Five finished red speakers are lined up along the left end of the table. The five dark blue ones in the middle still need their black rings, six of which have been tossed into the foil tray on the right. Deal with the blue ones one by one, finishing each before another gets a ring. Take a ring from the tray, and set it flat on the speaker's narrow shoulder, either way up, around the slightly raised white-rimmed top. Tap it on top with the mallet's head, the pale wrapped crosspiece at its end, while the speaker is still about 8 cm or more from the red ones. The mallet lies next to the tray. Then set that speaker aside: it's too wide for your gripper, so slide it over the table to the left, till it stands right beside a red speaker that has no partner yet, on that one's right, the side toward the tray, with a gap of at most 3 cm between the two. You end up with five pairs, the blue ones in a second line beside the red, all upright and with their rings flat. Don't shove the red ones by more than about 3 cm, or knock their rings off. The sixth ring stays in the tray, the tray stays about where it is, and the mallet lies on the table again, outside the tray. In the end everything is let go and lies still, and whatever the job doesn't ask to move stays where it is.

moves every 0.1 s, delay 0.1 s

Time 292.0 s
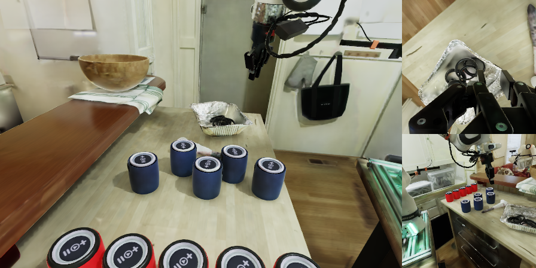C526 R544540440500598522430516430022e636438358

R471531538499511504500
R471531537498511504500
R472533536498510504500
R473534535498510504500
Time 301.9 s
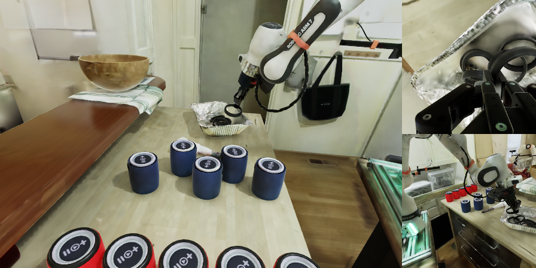C526 R541578477483592535448522417007e617455385

R499502501
R499502501
R499501501
R499501501
R499501501
R499501501
R499501501
R499501501
R499501501
R499501501
R499501501
R499501501
R499501501
R500495490499500500494
R502489478498500500494
R504484464497500499494
R508478453496500499494
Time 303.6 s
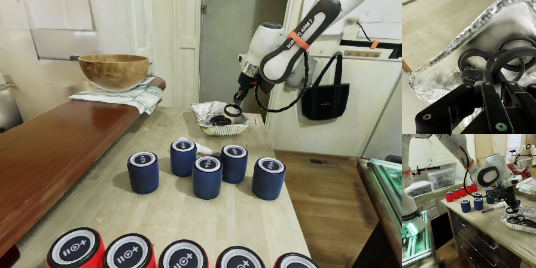C526 R540578474483592534449521417007e617453384

R512475446496500499494
R514478453496501498494
R516482452496501498494
R517486450495502498494
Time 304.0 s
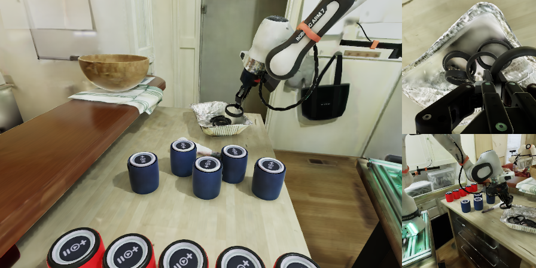C526 R540573462482593531451519415007e621448378

R517489445495502498494
R515490453496502498494
R515491452496502498494
R515492450496502498494
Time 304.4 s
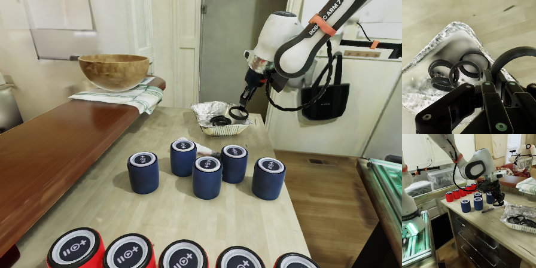C526 R542572450482594528451516414007e625444372

R516493446496502498494
R514493454496502498494
R515492453496502498494
R515492453496502498494
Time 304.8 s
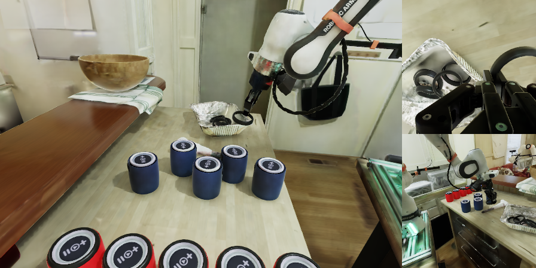C526 R544572437482595524452513413007e628441366

R516492448496502498494
R514492456497502498494
R514492454497502498494
R515492453497502498494
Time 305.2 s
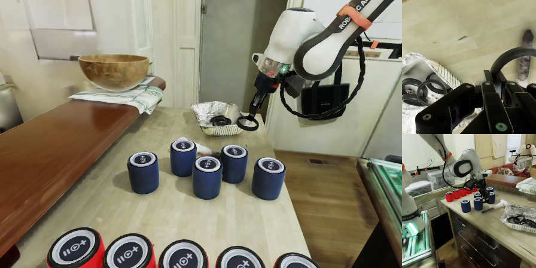C526 R546572425483596521453511412007e632439361

R515492449496502498494
R514492457497502498494
R514492456497502498494
R515492454497503498494
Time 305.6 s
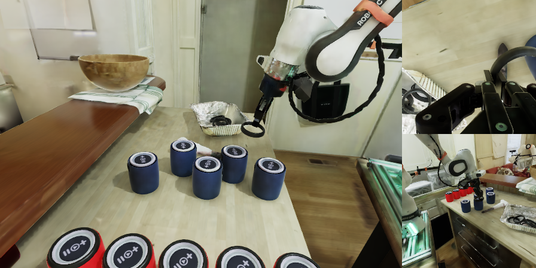C526 R548572413483597518454508412007e636438355

R515492450497503498494
R513492457497502498494
R513494457497502498494
R514497459497502498494
